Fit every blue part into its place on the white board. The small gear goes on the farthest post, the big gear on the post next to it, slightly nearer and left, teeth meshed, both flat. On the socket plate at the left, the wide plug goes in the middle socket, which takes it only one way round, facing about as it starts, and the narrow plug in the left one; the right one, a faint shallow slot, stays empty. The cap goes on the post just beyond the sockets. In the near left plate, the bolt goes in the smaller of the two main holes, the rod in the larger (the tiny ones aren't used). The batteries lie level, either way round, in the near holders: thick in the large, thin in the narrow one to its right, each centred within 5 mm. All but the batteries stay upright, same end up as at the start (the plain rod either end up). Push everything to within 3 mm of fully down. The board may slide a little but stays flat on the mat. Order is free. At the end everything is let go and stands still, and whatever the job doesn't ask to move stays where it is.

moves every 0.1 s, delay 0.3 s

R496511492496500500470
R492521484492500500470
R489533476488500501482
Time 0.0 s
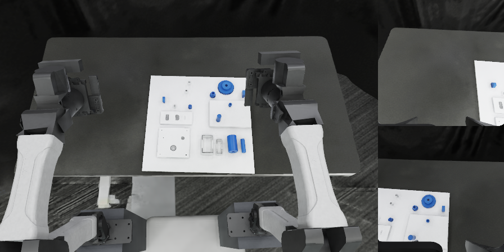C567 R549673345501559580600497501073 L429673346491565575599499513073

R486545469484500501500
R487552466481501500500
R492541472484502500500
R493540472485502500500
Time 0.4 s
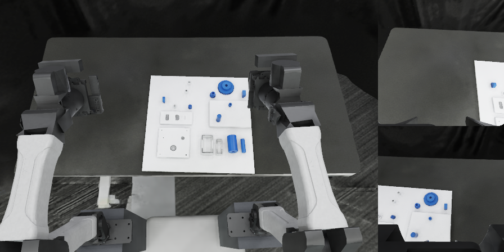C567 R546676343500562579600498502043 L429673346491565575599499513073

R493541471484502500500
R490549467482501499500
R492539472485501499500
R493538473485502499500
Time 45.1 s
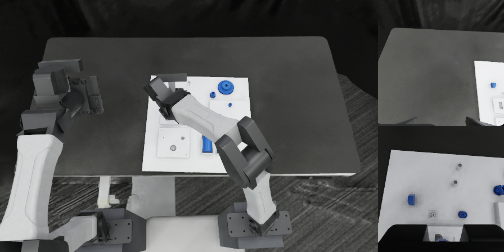C567 R487719351512577562599487496009 L429673346491565575599499513073

hold
hold
hold
hold
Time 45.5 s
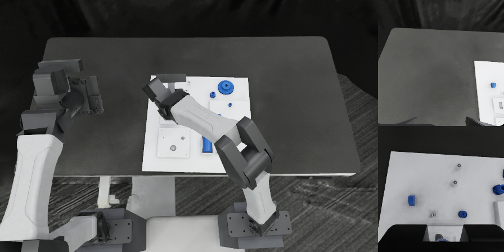C567 R487719351514576563599487495009 L429673346491565575599499513073

hold
R499502499
R497503499
R497505499
R497507499499499499491
R498507500
R499507501
R498504502
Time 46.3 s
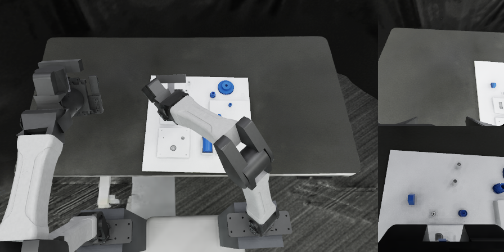C567 R487719351514577563599486494009 L429673346491565575599499513073

R498503502
R498503502
R498502502
R498502502
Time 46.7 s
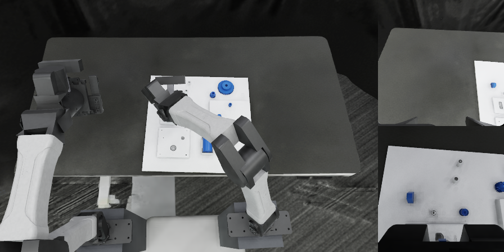C567 R487721350515577562599485495009 L429673346491565575599499513073

R498502502
R498502502
R498501502
hold
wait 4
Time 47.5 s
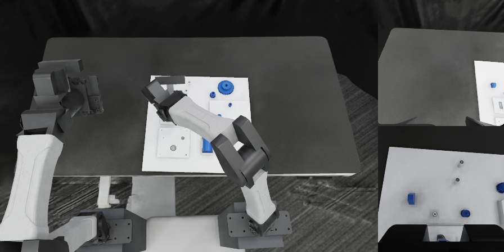C567 R486721351514577562599486495009 L429673346491565575599499513073

R501501499
R501501499
R501501499
R501501499
R501501499
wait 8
R501501501
R502501503
R501501505500501500491
R500501505
R498501505
R498502506
R498502505
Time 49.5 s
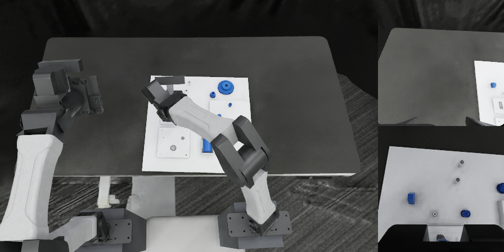C567 R487722351514577562599485495009 L429673346491565575599499513073

R499503504
R500503503
R500504503
R500504503
R500504503
R500504503
R500504503
R500504503
R500504503
R500504502
R500504502
R500504502
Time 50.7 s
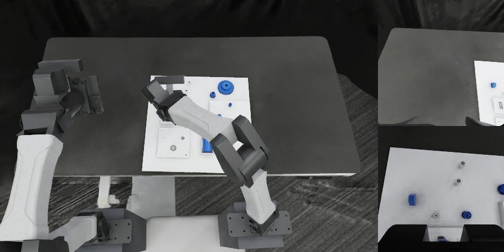C567 R486722351514577563599486495009 L429673346491565575599499513073

R499501502
R498498502500500501491
R498497502
R498491502
R498491503
R498491503
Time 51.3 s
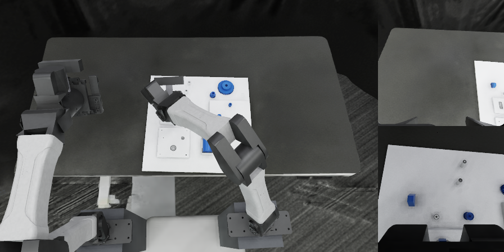C567 R486724352515577562599485495009 L429673346491565575599499513073

R498492503
R498493503
R498494503
R498495502
R498494502
R498494502
R498494502
R498494503
R498495502
R498495502
R498495502
R498495502
R498495502
R499495502
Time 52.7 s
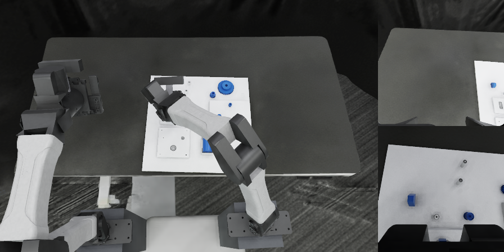C567 R486724352514577562599485496009 L429673346491565575599499513073

R499495502
R499495502
R499495502
R499495502
R499495502
R499495502
R499495502
R499496502
R499496502
R499496502
R499496502
R499497502
R499498501
hold
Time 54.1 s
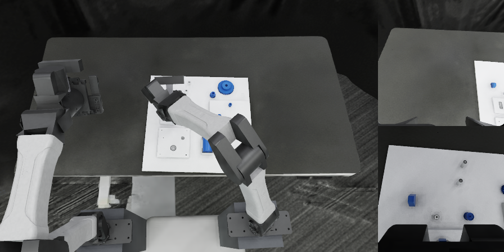C567 R486723352514577562599486496009 L429673346491565575599499513073

hold
R499501500500500502491
R499503498499499504491
R499504498499499505491
R499506497499499507491
R499510497499499506491
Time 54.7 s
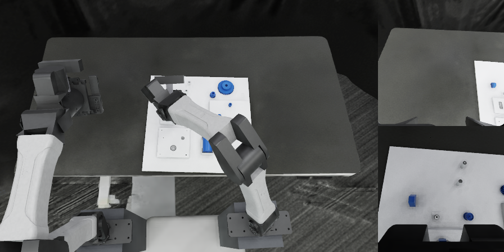C567 R486723352514577562599486496009 L429673346491565575599499513073

R499512497498499504491
R499512497498499503491
R499512497
R499512497
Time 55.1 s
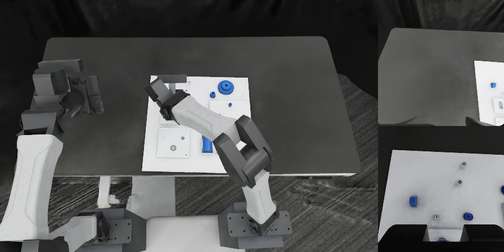C567 R486721352510578562600491496009 L429673346491565575599499513073

R499512497
R499512497
R498511497
R498509497
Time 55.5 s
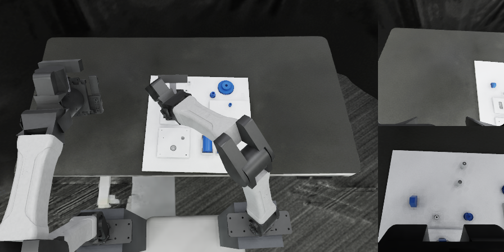C567 R486721352509578562600492496009 L429673346491565575599499513073

R500500500500500500491
hold
hold
hold
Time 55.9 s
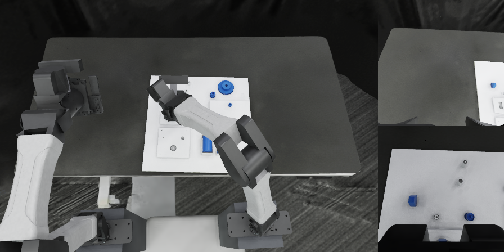C567 R486723352508578562600493496009 L429673346491565575599499513073

R500502499
R501504498
R501505498499500499491
R501506498
R501505498
R501505498
R501505498
R501505498
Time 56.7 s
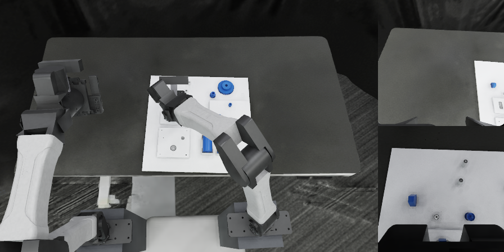C567 R486723352507578562600494496009 L429673346491565575599499513073

R501505498
R501504498
R501504498
R501504498
R501504499
R501504499
R501504499
R501504499
R501504499
R501502499
R500500500
R500500500500500500491
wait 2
R500500500500500500519
R500500500500500500519
R500499500500500500518
R502499498
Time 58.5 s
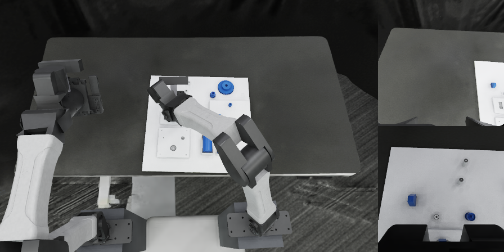C567 R486724352508578562600493496009 L429673346491565575599499513073

R504477495
R504454494
R494455503501499499500
R486465510504499501500
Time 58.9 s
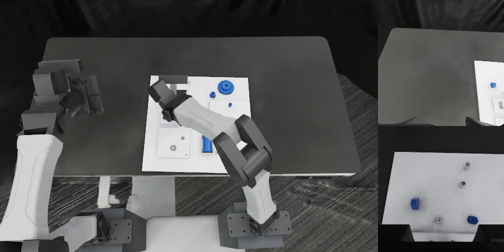C567 R485723353506577564600495496028 L429673346491565575599499513073

R485484512505499500495
R487500510504499498495
R488509510504499496500
R490509510504499496500
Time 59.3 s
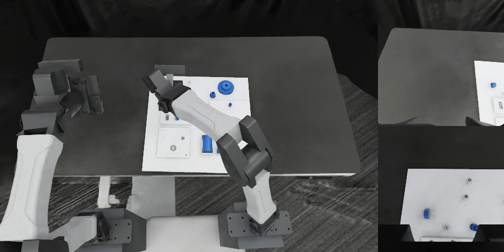C567 R481712358504574567600499496027 L429673346491565575599499513073

R492501510504499497500
R494495511504499499500
R495494511504499499500
R497497509503499498500
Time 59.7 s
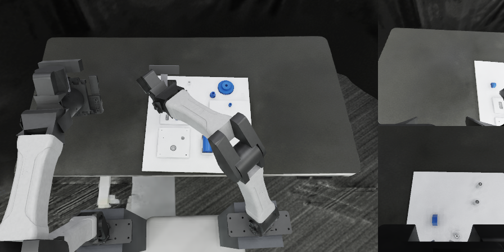C567 R477717360504573568600498497022 L429673346491565575599499513073

R499500508501499497500
R501502508501499496500
R501501508501500496500
R502499505501499496500
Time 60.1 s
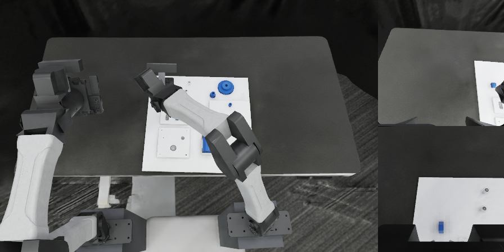C567 R474717363502571570600500497022 L429673346491565575599499513073

R503497504501500496500
R504496502500500497500
R504495502500500497500
R505496501500500496500
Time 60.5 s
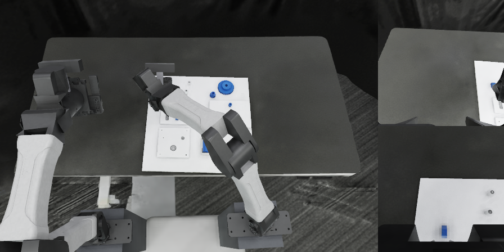C567 R473719365502571571600500497022 L429673346491565575599499513073

R505497500500499496500
R506499499499499496500
R506501497499500496500
R505500497
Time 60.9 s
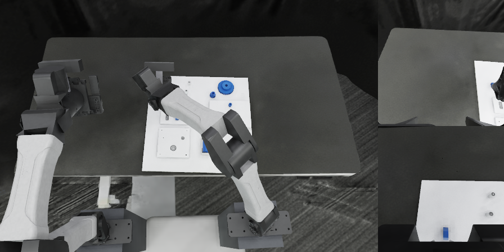C567 R472718366502570571600500497022 L429673346491565575599499513073

R503500498
hold
hold
hold
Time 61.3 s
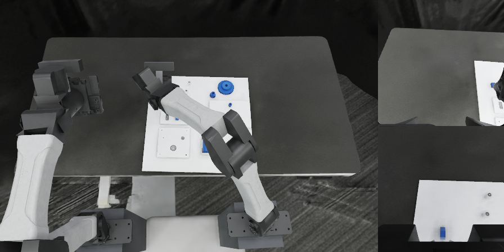C567 R474718365504570571600497498022 L429673346491565575599499513073

hold
R499503505
R499506508500501500500
R499509510
R501511509499502499500
R503509508
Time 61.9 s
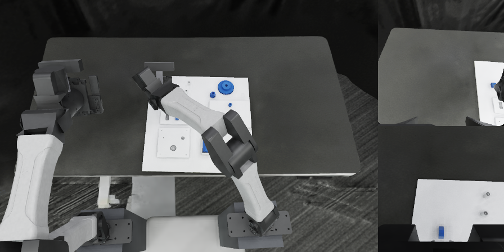C567 R474718365504570571600496497022 L429673346491565575599499513073

R502507508
R502506507
R502507507
R502507506
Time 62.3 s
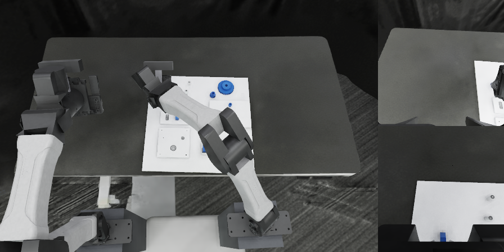C567 R473721368506571570600496497022 L429673346491565575599499513073

R501506504
R501504503
R500501503
R500501503
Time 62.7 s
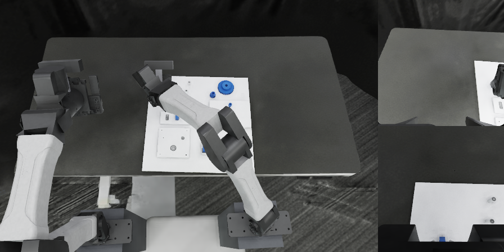C567 R474722369506571570600495496022 L429673346491565575599499513073

R500501503
R500501503
R500501502
R499501502
R498500501
R498500501
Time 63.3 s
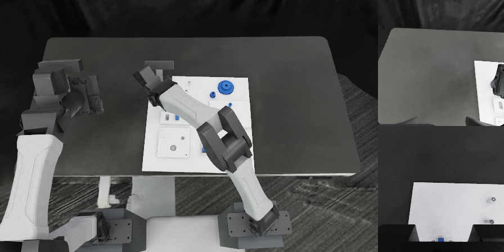C567 R474723370507571570600495496022 L429673346491565575599499513073

hold
hold
hold
hold
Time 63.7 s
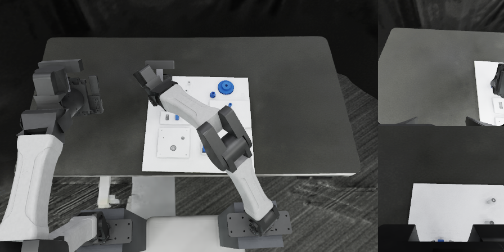C567 R474723370507571570600495495022 L429673346491565575599499513073

R500501499499501500478
R500501499499501500478
R500500499499500500490
R500500498499500500494
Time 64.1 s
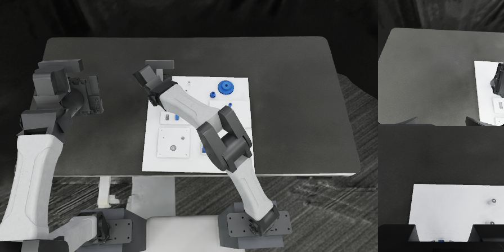C567 R474723370506571570600495495016 L429673346491565575599499513073

R501500498499500500494
R501500498499501500494
R501483498
R501466498500500499494
R503462490499500498494
R506465479497500496494
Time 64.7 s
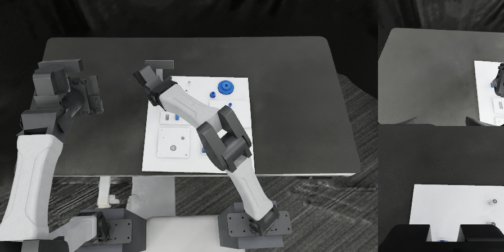C567 R474723371507571570600495496006 L429673346491565575599499513073

R511480465495501494494
R512486461496501494494
R509489462498501495494
R509492467499502496494
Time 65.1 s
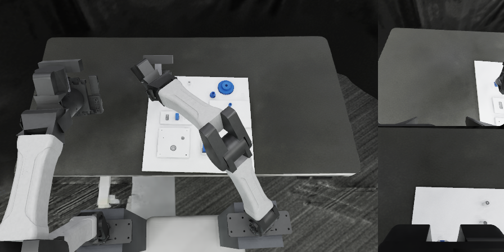C567 R475717369508573568600493496006 L429673346491565575599499513073

R509492475500503496494
R508490484502503498494
R507490488503502499494
R506490490503502500494
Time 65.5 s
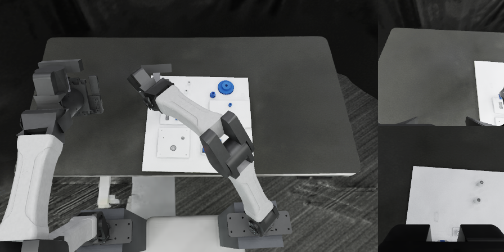C567 R476718358512576564599487497006 L429673346491565575599499513073

R504490491504501501494
R501490492505501502494
R500490492505501502494
R498489494505501503494
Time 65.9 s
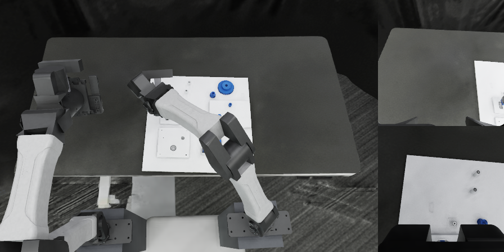C567 R478720355515577562599484496006 L429673346491565575599499513073

R498490495505501503494
R499490496504501503494
R499490496504500502494
R499490496504500502494
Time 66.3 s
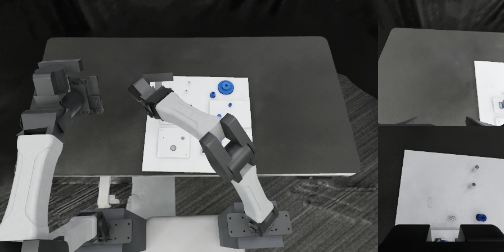C567 R479721353516577562599484496006 L429673346491565575599499513073

R499490496503500502494
R499490496503500502494
R499490496503500501494
R499490497503500501494
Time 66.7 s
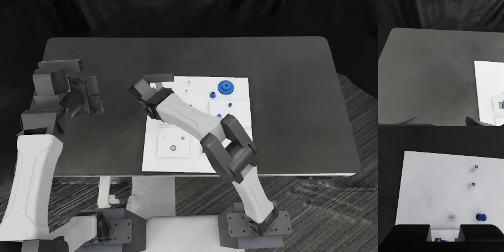C567 R479721353515576563599484495006 L429673346491565575599499513073

R498490501503500501494
R499493503
R500497503
R501500502
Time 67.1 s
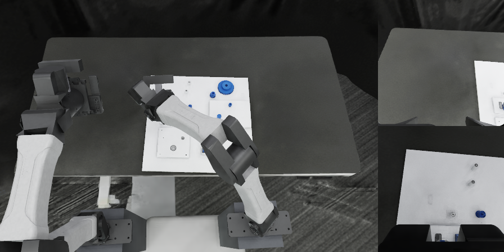C567 R478720351514576563599485496006 L429673346491565575599499513073

hold
hold
hold
R500502501
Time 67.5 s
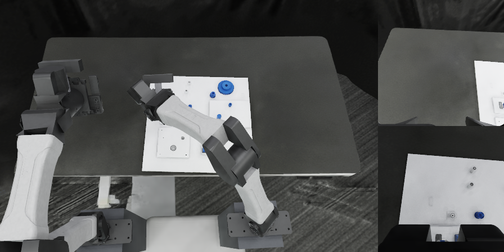C567 R478718351514575565599485495006 L429673346491565575599499513073

R498503502
R498505502
R498508502499500499494
R498509502
R499511502
R499511502
R499513501498500498494
R499513500498500498494
R500513500497500498494
R500513500497500498494
R500513500497500498494
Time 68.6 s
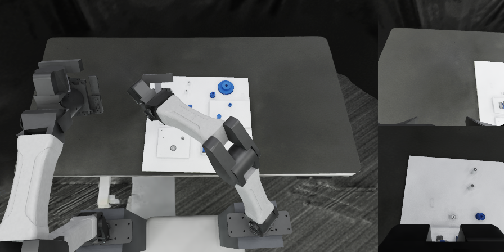C567 R478718352514574566599486495006 L429673346491565575599499513073

R499513500498500498494
R499513500498500498494
R499511500498500498494
R499507501
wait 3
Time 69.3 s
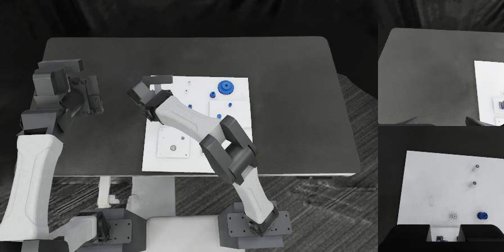C567 R478721352515575564599484495006 L429673346491565575599499513073

hold
R500501500
R500501501
R499501500
R498501499
R499500500
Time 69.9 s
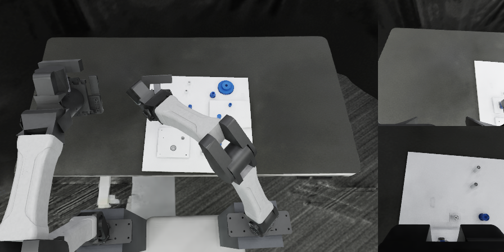C567 R477721352515575564599485495006 L429673346491565575599499513073

R500500502
hold
R500501501
hold
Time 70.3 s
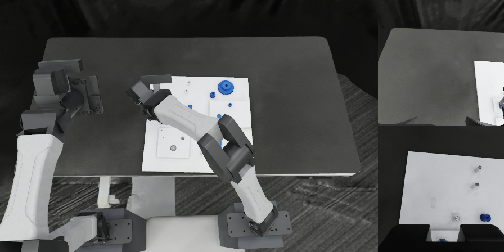C567 R477722353515575564599484495006 L429673346491565575599499513073

R499501500
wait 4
R499502500500500503494
R499503499500499505494
R499504499499499507494
R498502499499499509494
R500500500500500500494
R500500500500500500494
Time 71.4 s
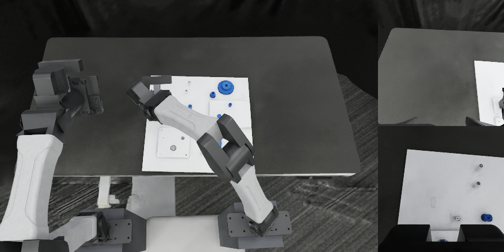C567 R477723353515575564599484495006 L429673346491565575599499513073

hold
hold
hold
R500500500500500500519
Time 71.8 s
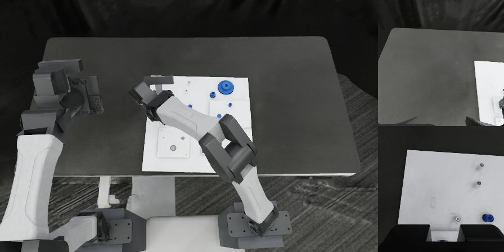C567 R477724353513576564599487495006 L429673346491565575599499513073

R501500500500500500519
R501499500500500499518
hold
R501475500
R501452501
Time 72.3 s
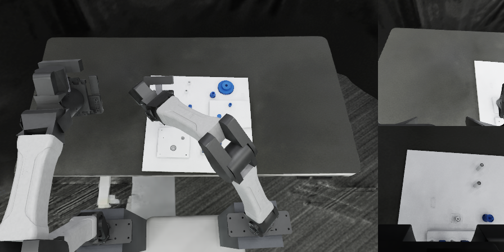C567 R477724353513576564599487495026 L429673346491565575599499513073

R512454506500499500500
R525467510500498501500
R542485510497497499521
R550492513496496499521
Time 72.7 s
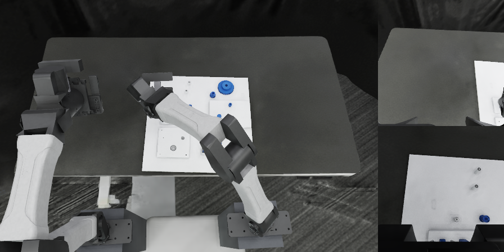C567 R476718354513576564599487495025 L429673346491565575599499513073

R544492515498494501511
R537489516500492504500
R532486518501491505500
R530485519502491506500
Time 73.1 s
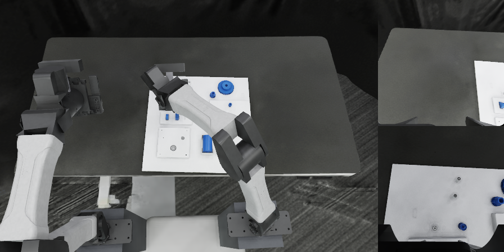C567 R489715358515578561599485494048 L429673346491565575599499513073

R532486521502491506500
R533488520502491505500
R532489519502490504500
R532489519502490504500
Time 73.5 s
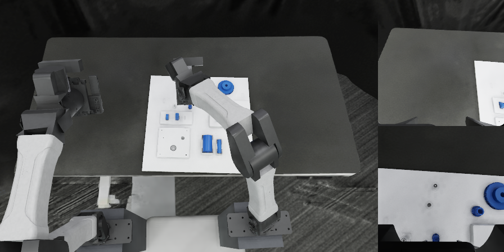C567 R502716363512580559599487498045 L429673346491565575599499513073

R533489519502490504500
R533490519502490504500
R530491518502491504500
R525492516502491503500
